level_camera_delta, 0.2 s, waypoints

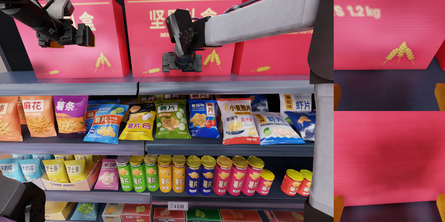R 58 73 603, 5 38 92, 100 0 -5, 93. L -303 -21 522, 4 39 92, 100 -1 -4, 93. Camera 111, -1 40 92, 100 2 0

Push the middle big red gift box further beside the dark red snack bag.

R517501476499501500500 L501500500500500501500
